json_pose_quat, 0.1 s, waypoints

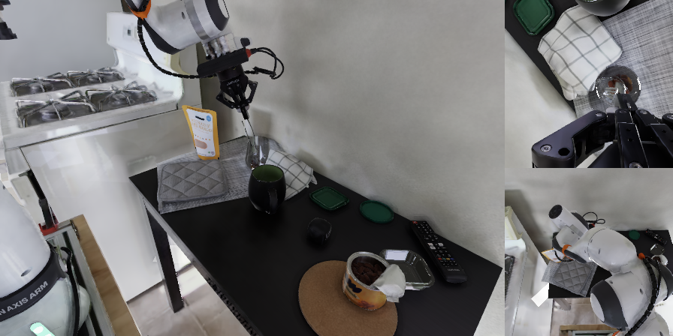R 587 177 209, 19 -30 -94, -67 66 -34, 3. Camera 112 -426 507, 54 65 -54, 77 -64 0
{"arm": {"position": [0.587, 0.177, 0.209], "rotation": [0.031, -0.372, 0.911, -0.176], "gripper": 0.003}}

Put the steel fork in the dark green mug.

{"arm": {"position": [0.580, 0.170, 0.278], "rotation": [0.017, -0.382, 0.909, -0.167], "gripper": 0.000}}
